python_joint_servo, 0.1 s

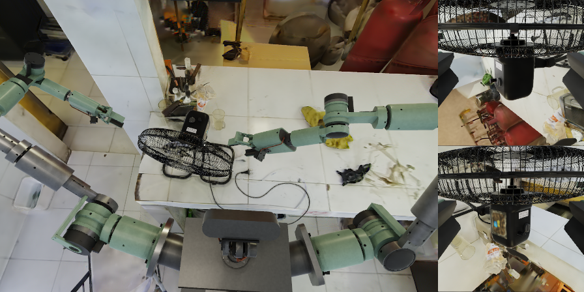R joints 55 57 -19 -113 124 30 -80, 294 -3 471, 18 71 -68, 3 69 72, 75. L joints -74 30 -85 81 -14 94 -150, 411 443 409, -20 -86 -47, 28 41 -87, 74. Camera -114 37 1235, 47 3 -88, 6 -100 0
right.servo_j([0.957, 0.997, -0.332, -1.976, 2.163, 0.522, -1.402])
right.gripper.move(0.075)
left.servo_j([-1.299, 0.520, -1.490, 1.411, -0.237, 1.638, -2.623])
left.gripper.move(0.074)

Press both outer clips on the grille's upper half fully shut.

right.servo_j([0.945, 1.001, -0.339, -1.980, 2.149, 0.496, -1.401])
right.gripper.move(0.063)
left.servo_j([-1.301, 0.521, -1.489, 1.423, -0.237, 1.627, -2.621])
left.gripper.move(0.062)
